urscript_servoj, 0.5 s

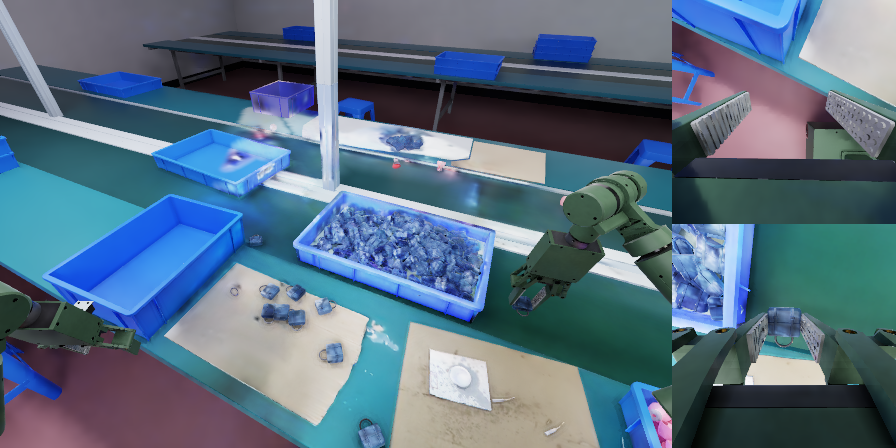R joints 156 -71 50 70 47 -108 -136, 603 -436 76, 15 3 -99, -24 -97 -7, 40. L joints -110 -85 109 -140 -5 139 -24, 454 441 104, 33 2 -94, 1 -100 -1, 85. Torso joints 74. Base. Camera 109 2 679, 79 1 -61, 1 -100 0
servoj([2.7232, -1.2388, 0.8752, 1.2213, 0.8249, -1.8850, -2.3729]) # right
rq_move(135) # right
servoj([-1.9152, -1.4902, 1.9100, -2.4419, -0.0950, 2.4232, -0.4151]) # left
rq_move(0) # left
set_torso([0.074])
set_base([0.000, 0.000, 0.0000])

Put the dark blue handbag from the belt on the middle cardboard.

servoj([2.6723, -1.1391, 0.7906, 1.4329, 0.9007, -1.8711, -2.2279]) # right
rq_move(149) # right
set_base([0.000, 0.000, 0.0011])
